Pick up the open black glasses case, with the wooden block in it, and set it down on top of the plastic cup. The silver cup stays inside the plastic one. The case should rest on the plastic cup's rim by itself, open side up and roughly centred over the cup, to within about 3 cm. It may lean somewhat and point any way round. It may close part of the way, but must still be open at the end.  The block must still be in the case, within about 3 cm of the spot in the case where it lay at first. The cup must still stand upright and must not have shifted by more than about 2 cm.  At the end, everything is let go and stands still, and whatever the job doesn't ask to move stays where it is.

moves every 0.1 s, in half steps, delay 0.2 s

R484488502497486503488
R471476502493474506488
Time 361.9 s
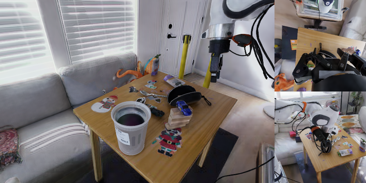C532 R584577395503596472445478419087e660492326

R456470505491462509477
R447468507487454510486
R443472510487452510474
R444478512485450509484
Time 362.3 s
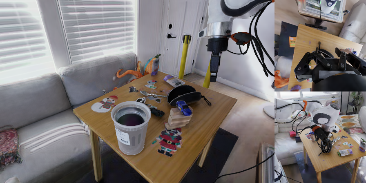C532 R581574395504596471456476414070e658492328

R446482513484450511476
R448482514484450511483
R449482512484450511484
R449482512484450511493
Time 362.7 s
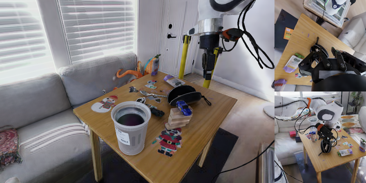C532 R574572396507595468479470407041e651492332

R445484511484450511494
R442488512484450511500
R444496508484452511500
R449502506485456509500
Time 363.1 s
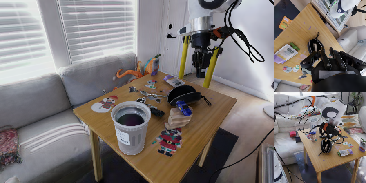C532 R567571397511593465504464407030e644493337

R456504505488464508500
R469508501491474505500
R477508497491482505500
R485508494494486504500
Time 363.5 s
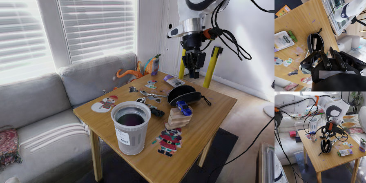C532 R561572398515592463524460411030e636495341

R489508491494488504500
R490508489494488504500
R490510489494488504500
R491508491496492505500
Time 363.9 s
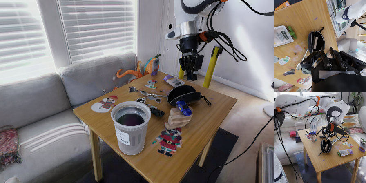C532 R560575397516591462530459414030e634496342

R492504492497494503500
R494500493
R493500495
R493498495
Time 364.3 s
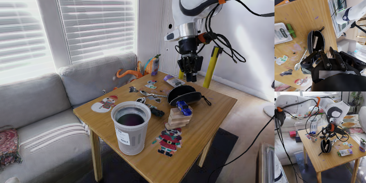C532 R559576397517591462533458415030e633496343

R493498495
R493498495
R495500496
hold
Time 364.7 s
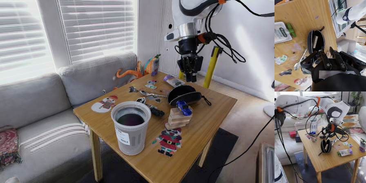C532 R559576396517591462534458416030e633496343

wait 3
R502518495
R505536489
R509558480502502501500
R511574474
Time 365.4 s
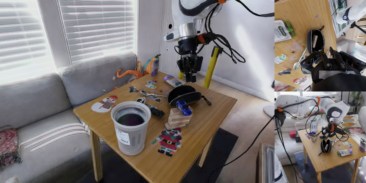C532 R559576396517591461535458416030e633496343

R512558477
R514552473
R516542474
R515536476
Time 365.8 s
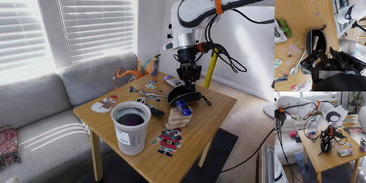C532 R559585394518590461534457417030e633496342

R515532476
R514526478502502505500
R512520479502502505500
R511518481
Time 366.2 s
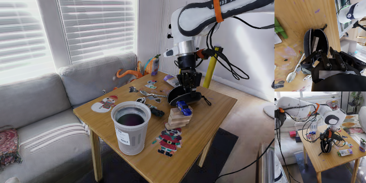C532 R560592392518590461534457416030e633496342

R510510483
R509510484
R509510484
R509512484
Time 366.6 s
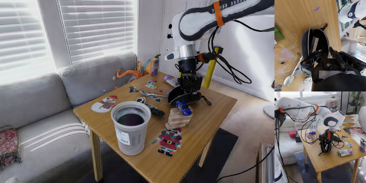C532 R561595390518590460534457416030e634496341

R508508486503502503469
R507504488503502503469
R507500490503502503473
R506498492503502503482
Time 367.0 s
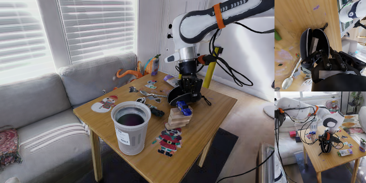C532 R561597389518590460534457416022e634495341

R509504489502500501487
R509508489502500501488
R508504492502500501488
R508504492502500501488
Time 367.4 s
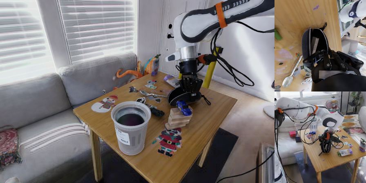C532 R561596389516591461534458416012e635495340

R508504492
R506504492
R505504493
R504504495
